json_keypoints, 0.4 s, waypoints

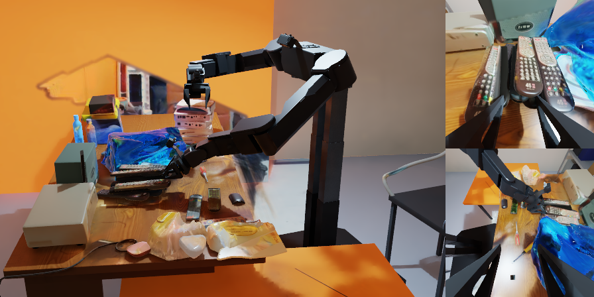R 398 -172 269, 19 74 -65, 97 -25 -1, 62. L 589 22 75, 76 -33 -56, -41 -91 -1, 55. Camera 1008 1740 816, -33 -88 -34, -94 35 0
{"right": {"points": [375.3, -260.8, 346.7, 358.0, -161.9, 269.3, 437.5, -182.4, 268.8]}, "left": {"points": [498.2, 60.9, 142.5, 573.9, -12.8, 74.4, 604.4, 55.9, 75.4]}}

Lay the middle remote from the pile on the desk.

{"right": {"points": [375.3, -260.8, 346.7, 357.2, -161.7, 269.3, 438.3, -182.6, 268.8]}, "left": {"points": [508.6, 54.0, 150.9, 584.5, -20.9, 84.3, 615.3, 47.8, 84.7]}}
